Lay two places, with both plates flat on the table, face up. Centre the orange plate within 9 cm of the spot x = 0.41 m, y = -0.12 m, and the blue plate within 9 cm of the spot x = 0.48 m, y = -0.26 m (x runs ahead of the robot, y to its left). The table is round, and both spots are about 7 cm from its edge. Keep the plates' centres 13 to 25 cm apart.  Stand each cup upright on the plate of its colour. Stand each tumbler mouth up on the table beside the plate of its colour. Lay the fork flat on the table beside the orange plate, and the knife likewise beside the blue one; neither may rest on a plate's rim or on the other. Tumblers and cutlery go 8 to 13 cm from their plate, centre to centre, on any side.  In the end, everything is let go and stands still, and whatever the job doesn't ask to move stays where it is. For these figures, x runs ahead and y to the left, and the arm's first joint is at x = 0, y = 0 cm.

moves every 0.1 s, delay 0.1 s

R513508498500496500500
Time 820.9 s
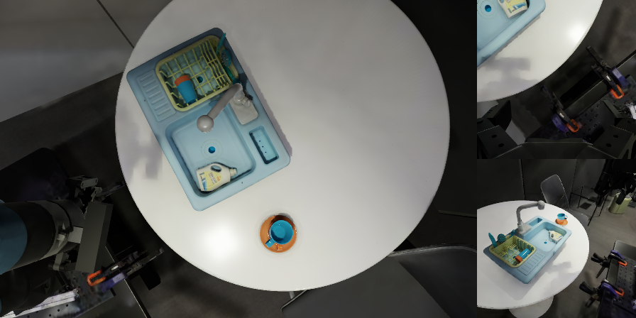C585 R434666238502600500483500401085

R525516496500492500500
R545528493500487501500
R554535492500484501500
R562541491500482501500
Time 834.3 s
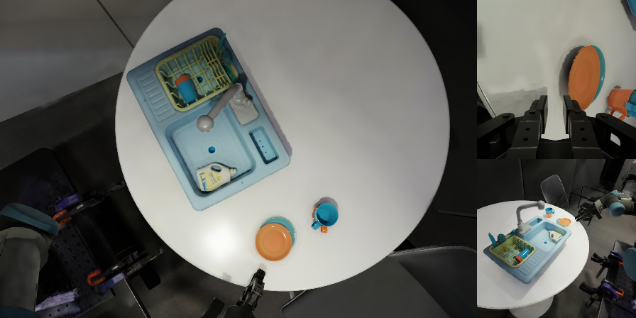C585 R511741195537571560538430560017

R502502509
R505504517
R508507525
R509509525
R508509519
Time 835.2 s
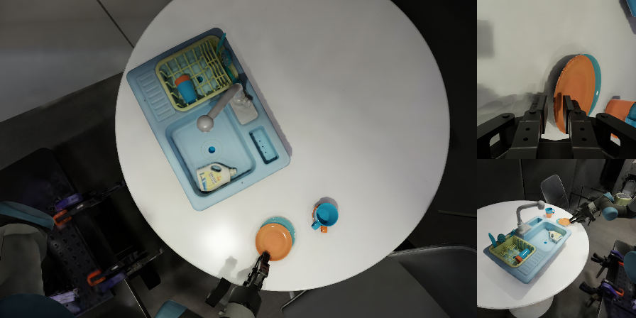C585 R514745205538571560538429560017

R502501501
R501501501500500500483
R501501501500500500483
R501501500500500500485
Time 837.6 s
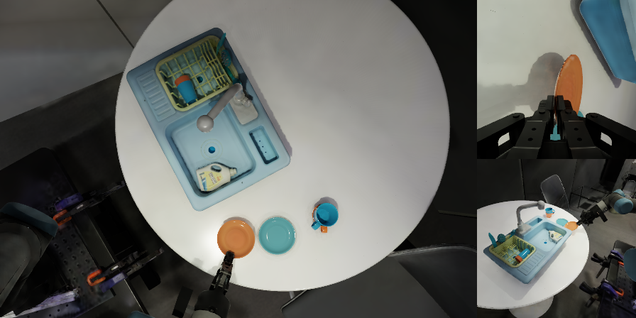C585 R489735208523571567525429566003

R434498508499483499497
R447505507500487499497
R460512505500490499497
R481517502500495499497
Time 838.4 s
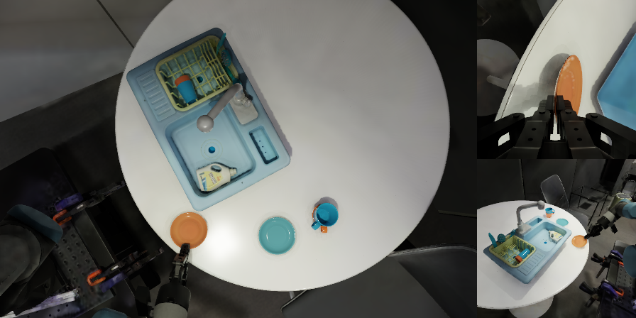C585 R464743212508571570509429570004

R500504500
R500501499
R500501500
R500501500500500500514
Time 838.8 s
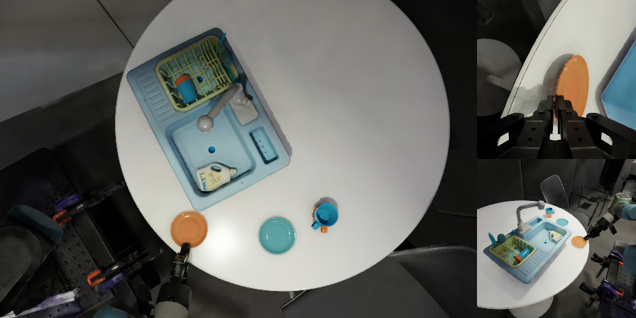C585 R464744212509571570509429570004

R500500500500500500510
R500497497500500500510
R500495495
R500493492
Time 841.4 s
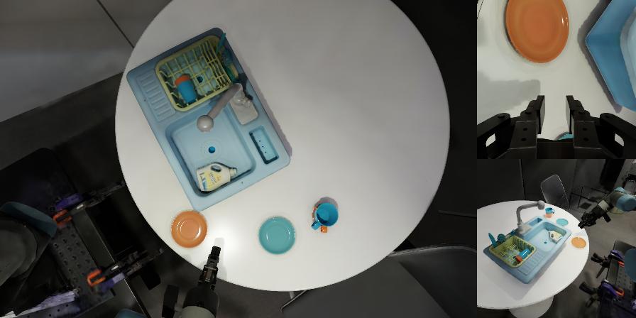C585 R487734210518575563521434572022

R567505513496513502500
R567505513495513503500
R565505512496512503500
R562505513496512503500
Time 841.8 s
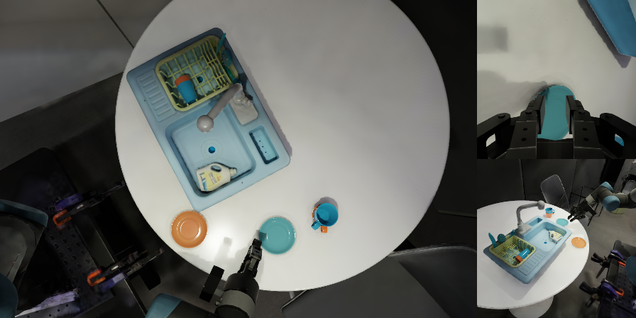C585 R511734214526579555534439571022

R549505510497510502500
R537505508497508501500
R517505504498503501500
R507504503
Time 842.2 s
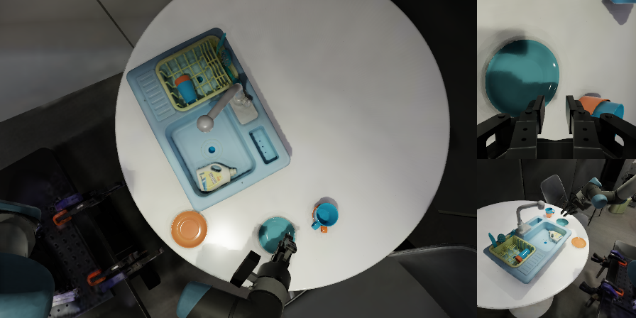C585 R528735217531582548544442569022

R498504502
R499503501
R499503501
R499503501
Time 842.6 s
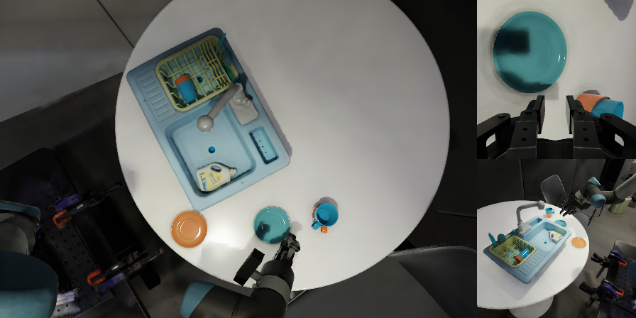C585 R529735217531582548544443569022

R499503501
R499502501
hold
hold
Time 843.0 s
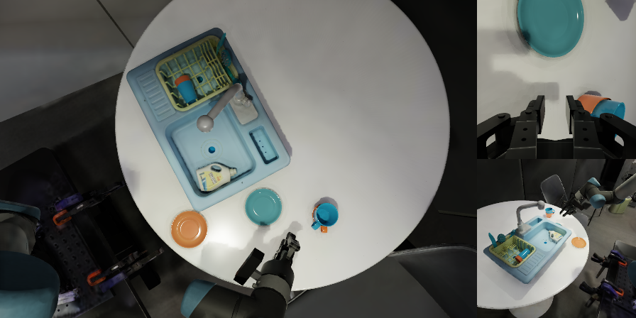C585 R529736218530582548544443570022

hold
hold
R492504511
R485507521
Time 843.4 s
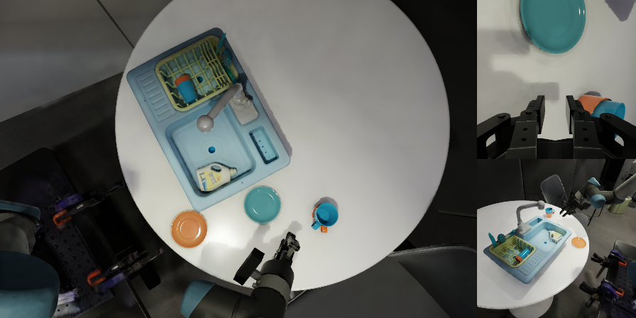C585 R529736218530582548544443570022

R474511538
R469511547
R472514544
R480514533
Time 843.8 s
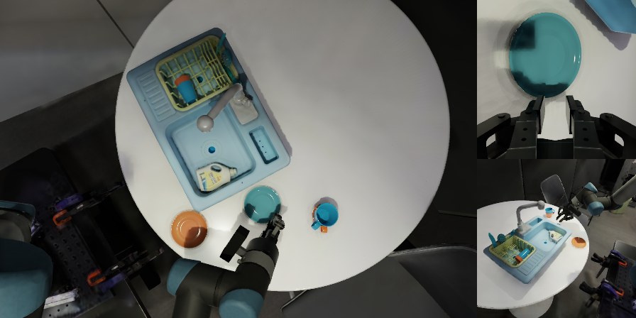C585 R519741231530582548544443569022

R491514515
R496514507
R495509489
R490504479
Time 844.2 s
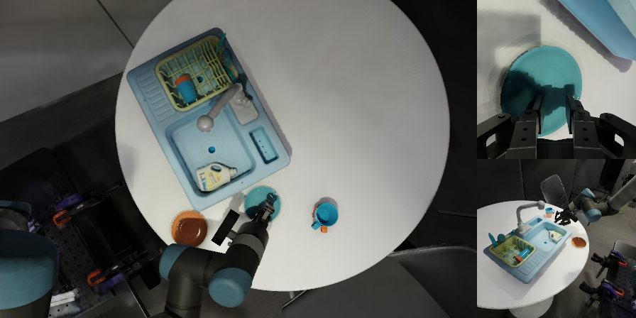C585 R516746237530582548544443570022

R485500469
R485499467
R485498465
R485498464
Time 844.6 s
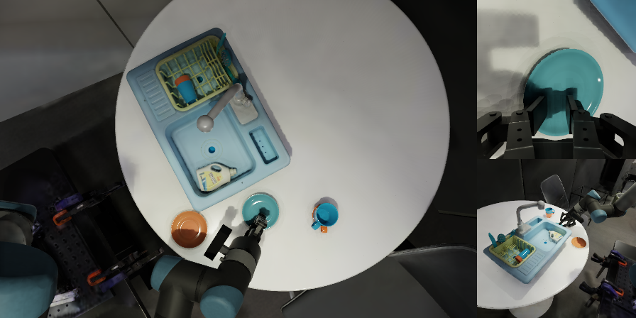C585 R511747227530582548544443570022

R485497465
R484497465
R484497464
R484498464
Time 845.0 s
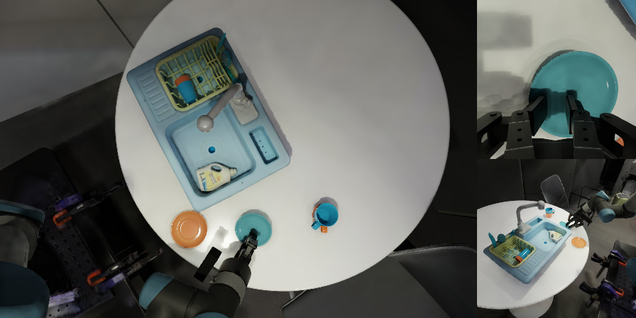C585 R505747215530582548544443570022

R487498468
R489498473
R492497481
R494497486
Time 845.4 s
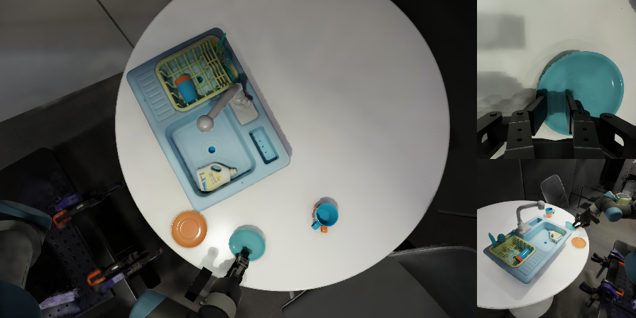C585 R500747205530582548544443570022

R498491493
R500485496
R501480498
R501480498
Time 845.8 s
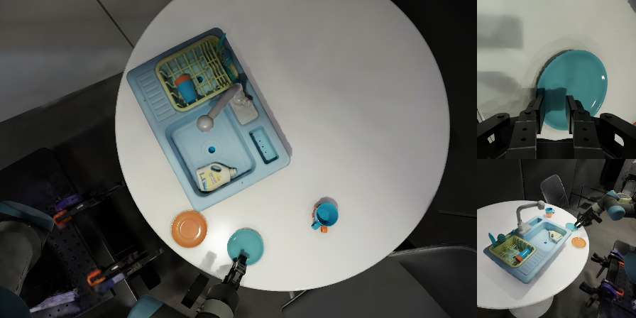C585 R499744202530582548544443569022

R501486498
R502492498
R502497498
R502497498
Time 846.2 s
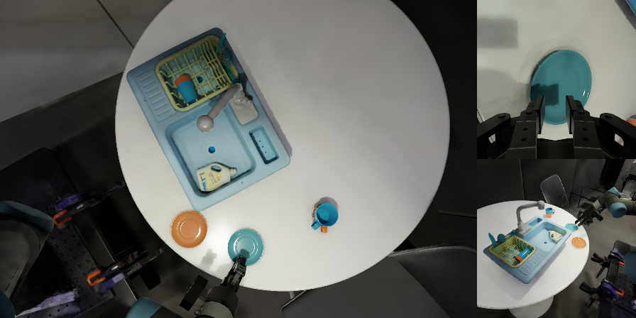C585 R498741202530582548544443569022

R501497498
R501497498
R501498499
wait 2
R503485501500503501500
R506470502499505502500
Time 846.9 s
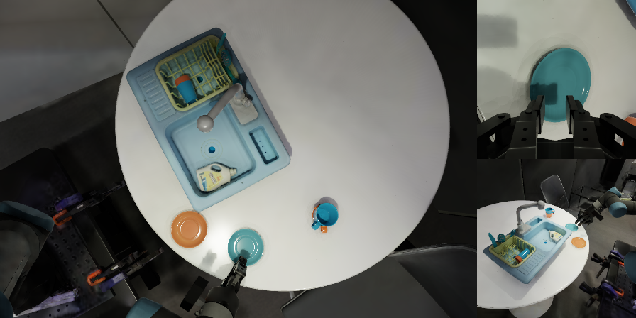C585 R499740202530582548544443569022

R518462509497516506509
R528466515495525510509
R535479521494533513515
R536488521493533513507
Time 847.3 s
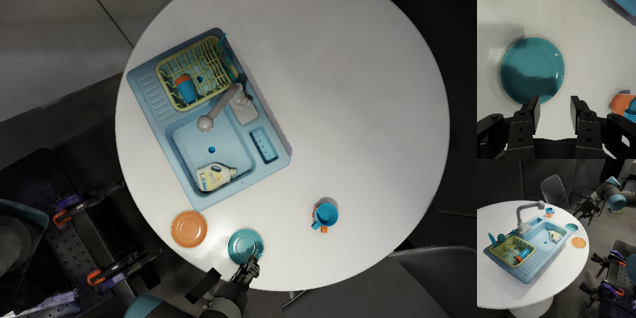C585 R505728205532587538563450560031

R535497521493533513513
R535498521494533513507
R534500521494533513514
R535500521494533513508
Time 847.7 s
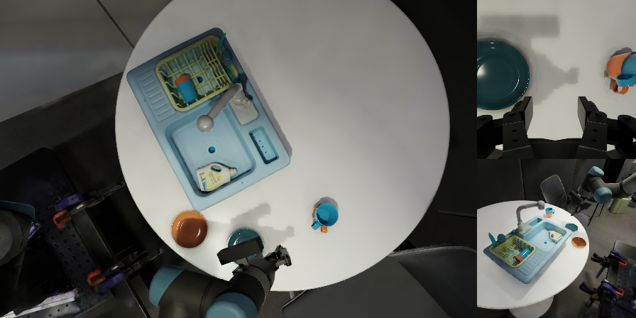C585 R518726212529594517589467530045

R535501521493533514514
R534501521494533514507
R534501521494533514514
R533501521494533513508
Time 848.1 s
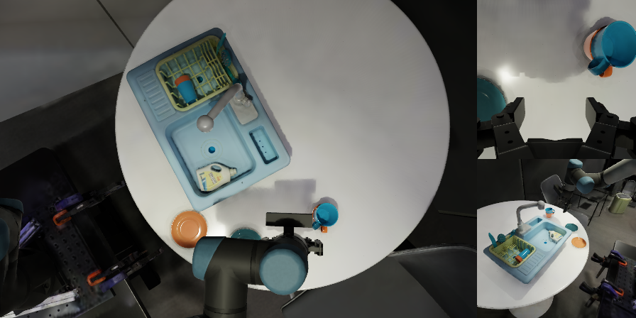C585 R531724220516599500598484492060

R534501522493533514514
R534502522493533514507
R533502522493532514516
R532502521494532513510
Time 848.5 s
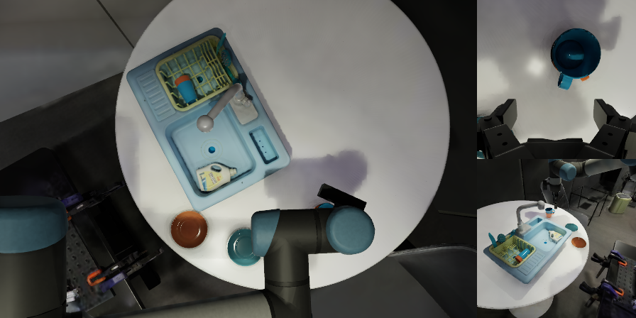C585 R543723227497599489588498453075

R526502518495525510509
R520504514496520508500
R509504508498509505500
R504504504499504502500
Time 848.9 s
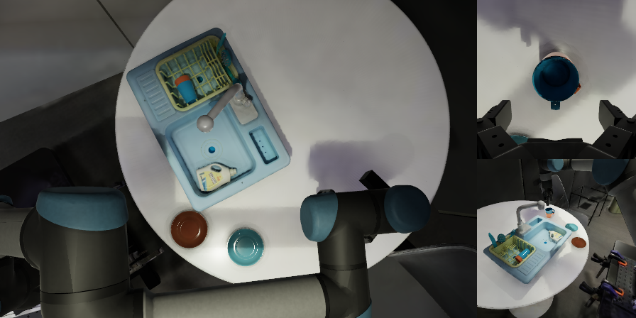C585 R552722233481597487570504429084

R499505501
R499504501
R499503501
R499502501
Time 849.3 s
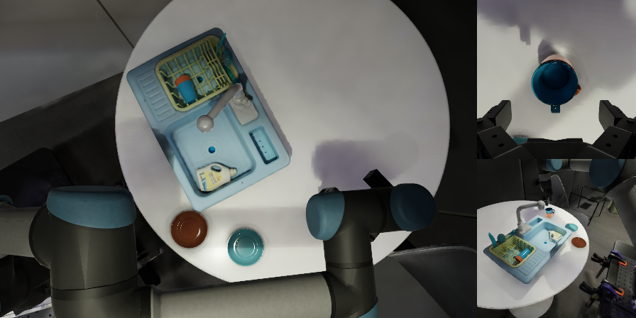C585 R553723233480597487569504428084

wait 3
R501510502
R502518503
R501527502
R499530500
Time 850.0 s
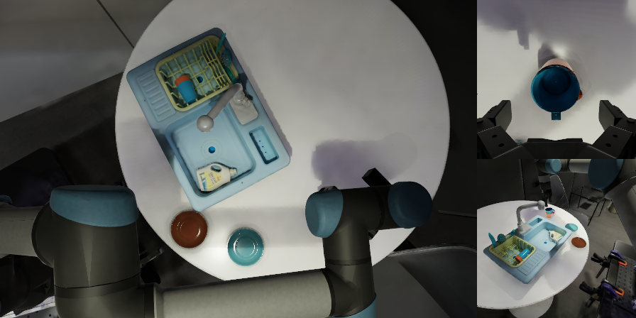C585 R553728234480597486569504428084

R497529498
R496525498
R497515498
R498507498
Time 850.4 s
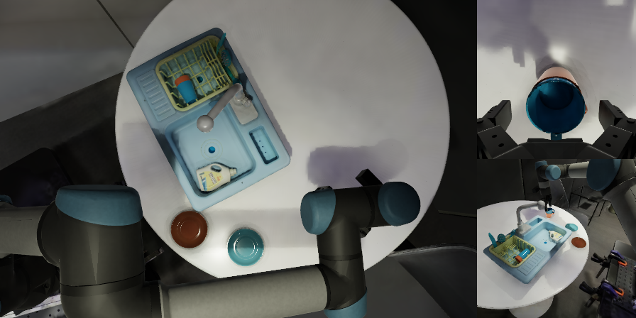C585 R552735234481597486569504428084

R500502498500500501460
R500502498500500501460
R500502498500500501460
R500502498500500500460
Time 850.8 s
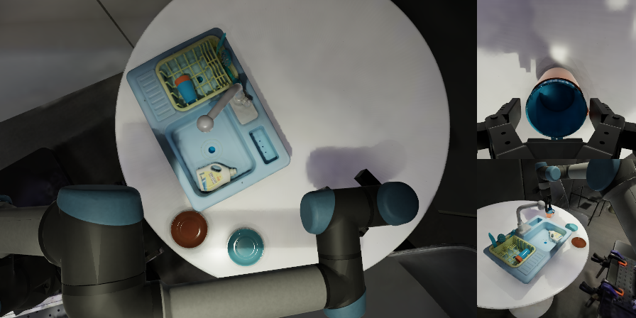C585 R552736234480597486569504428060

R500502499500500500460
R500502499500500500460
R499502499500501501460
hold
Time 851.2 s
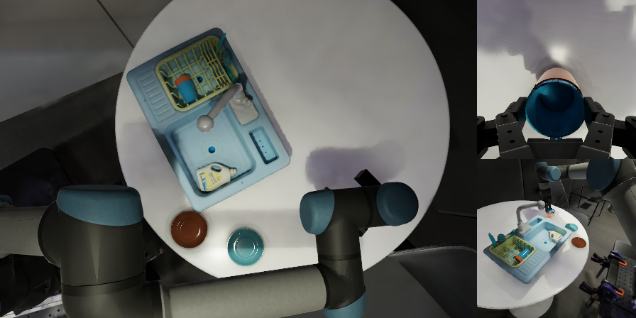C585 R552736234480597486569504428054

hold
hold
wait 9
R501489500
R502477501
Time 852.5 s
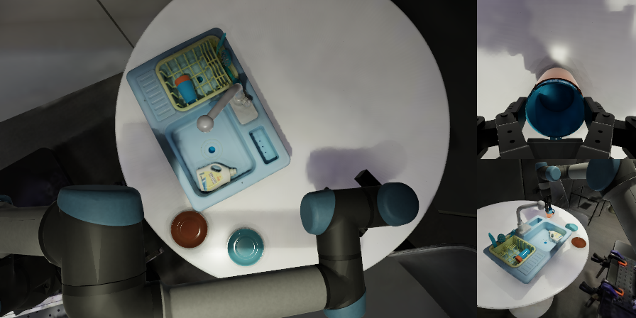C585 R552736234480597487569504428054

R492469497501500499490
R482468492502500497490
R461480483503500494490
R449492477504500493490
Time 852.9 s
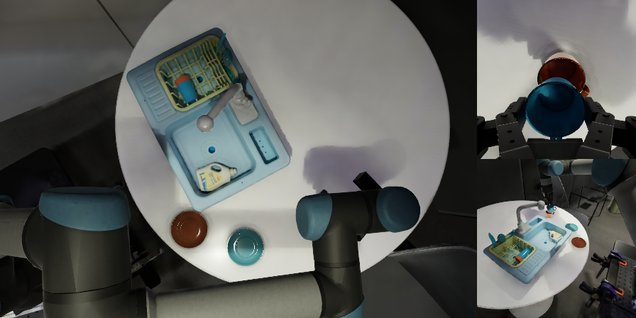C585 R547728232481597488569505428054

R438501472505500492490
R439500472505500492490
R438501472505500492490
R439501472505500492490
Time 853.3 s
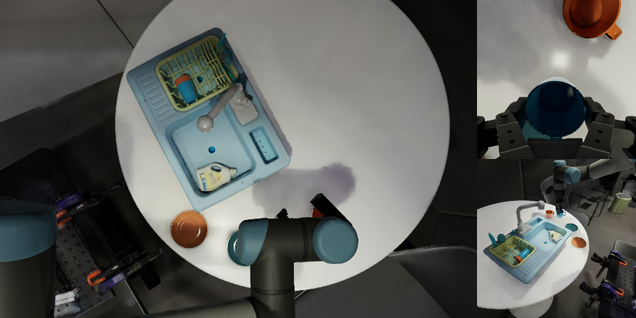C585 R526730222489599493569503428054

R442503473505499492490
R445506474505500492490
R463513483503500495490
R478518490502500497490
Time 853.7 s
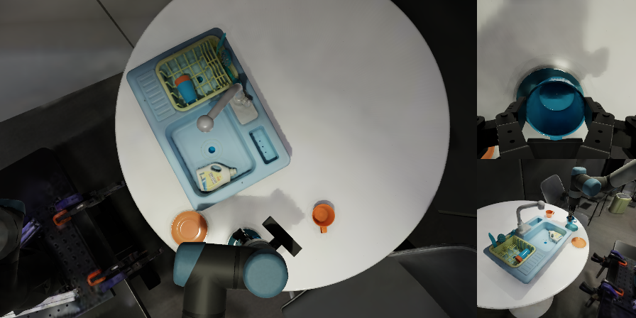C585 R504733213498600499570501428054

R495518497
R498516498
R501509500
R500505500
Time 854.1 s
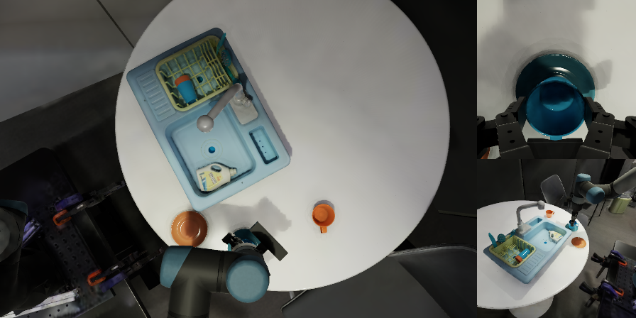C585 R501740211499600500570501428054

hold
hold
R501499500500500500520
R501499500500500500520
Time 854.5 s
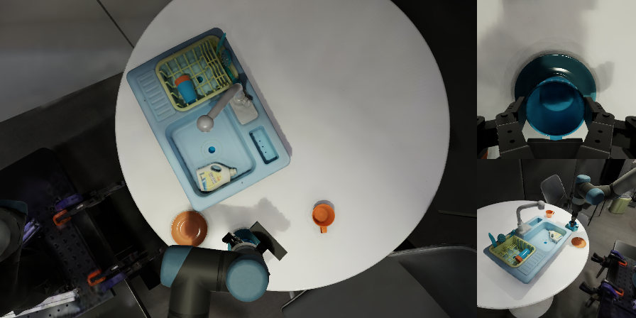C585 R501740211499600500570501428054

R501499500500500500520
R500499501500500500513
hold
hold
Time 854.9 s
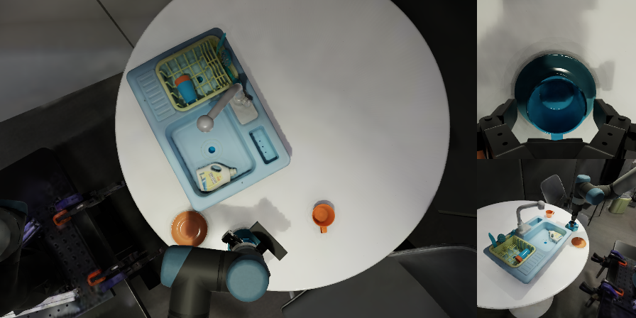C585 R501740211499600500570501428074

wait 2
R501486500
R501472500
R516460506500496499505
R531458512500493499505
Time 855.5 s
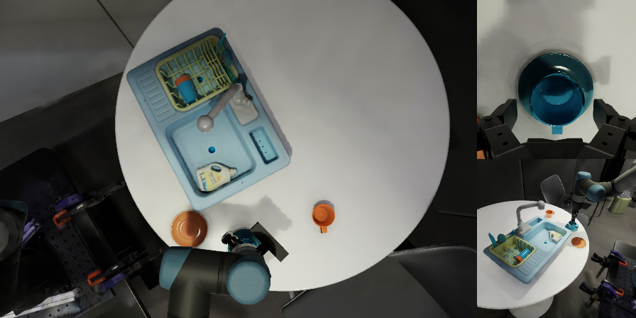C585 R501735211499600500570501429074

R552474521500487499500
R561492525500485500500
R568506528500482500506
R567506527500482500506
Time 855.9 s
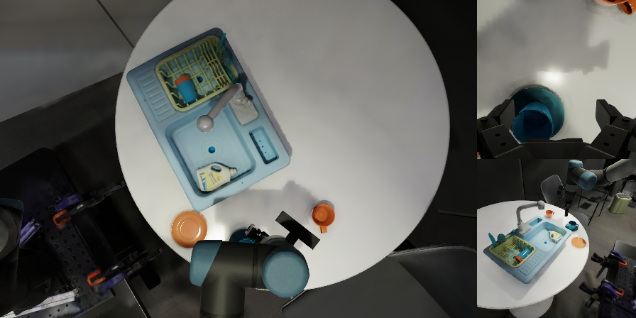C585 R519726218500600500580500440079

R566506527500483500506
R564506526500483500500
R551507521500487500500
R538506516500489501500
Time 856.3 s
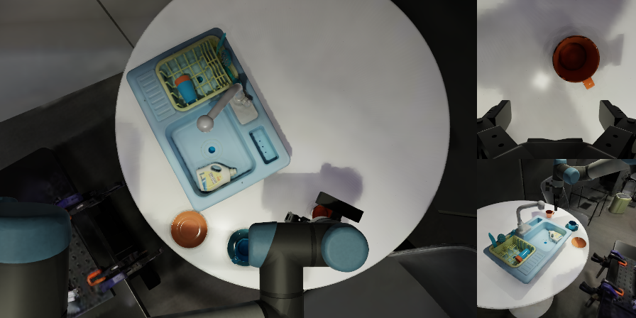C585 R543728227500600500591500458085

R518504509500495501500
R508503505
R499503501
hold
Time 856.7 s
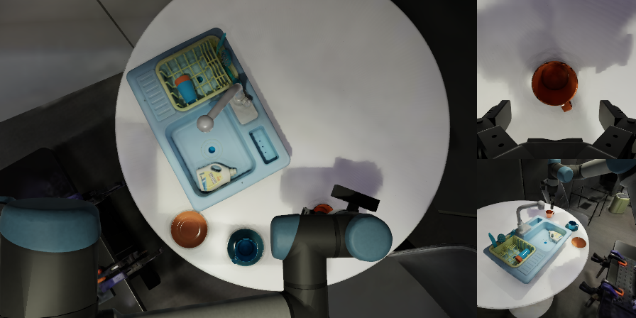C585 R550729230500600500593500464085

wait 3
R501509504
R502517507
R502526508
R502529506
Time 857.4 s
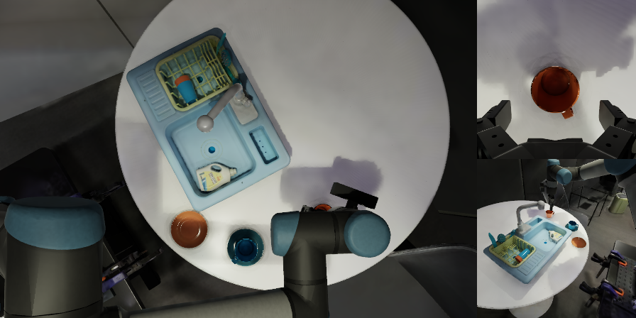C585 R551732232499600500594501465085

R501527503
R500524501
R500513500
R500506500
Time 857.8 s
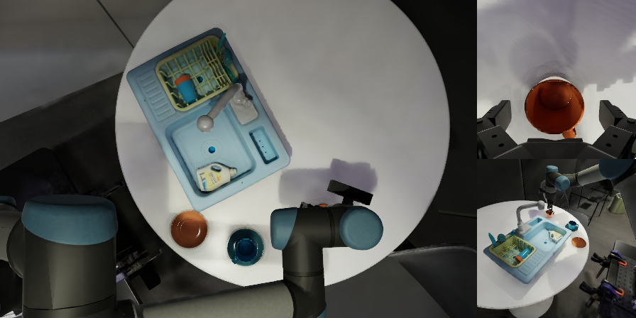C585 R551741233500600500594500465085

R500501500500500500460
R499501500500500500460
R499501500500500500460
R500500500500500500460
